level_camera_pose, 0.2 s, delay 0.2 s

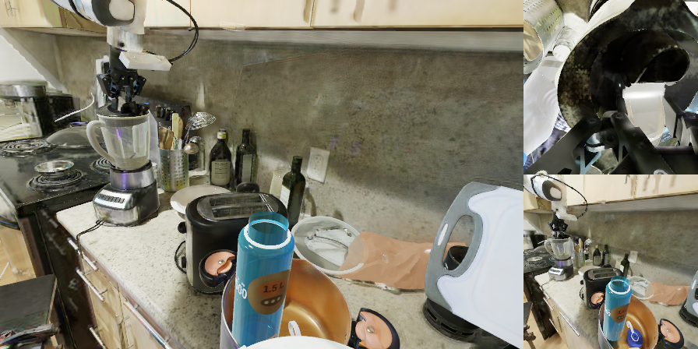R -420 147 799, -24 96 14, -51 0 -86, 38. Camera 658, 4 39 92, 100 -9 0
R395537450476596514449500414038

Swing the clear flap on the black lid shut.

R395535449457587525453502412000
